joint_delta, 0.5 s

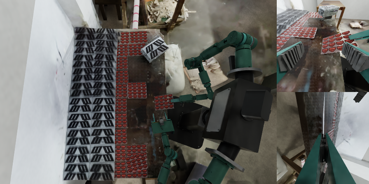R joints -68 95 -20 -93 -41 101 7, 230 -63 73, 82 35 -44, 41 17 90, 2. L joints 64 57 -10 -112 15 37 -56, 302 88 133, 40 -76 -50, -89 -47 0, 80. Camera 408 244 1471, 8 -20 -98, -94 -34 0

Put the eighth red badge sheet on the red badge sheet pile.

R503511471471448554483498 L499502502500498503501500
